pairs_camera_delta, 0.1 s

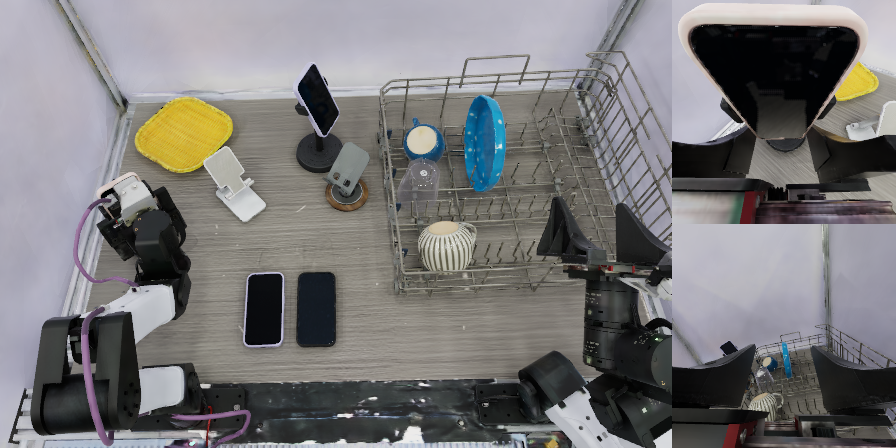R 337 -18 657, 7 -100 6, 98 7 17, 87. L -380 -9 965, -61 -55 57, 78 -53 33, 75. Camera 945, -3 -50 -87

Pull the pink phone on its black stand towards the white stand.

R: position x=+0 y=+0 z=+0 rotation rx=+0.0 ry=+0.0 rz=+0.0 | L: position x=-1 y=-17 z=-18 rotation rx=+4.4 ry=-0.2 rz=+0.0 grip=-40
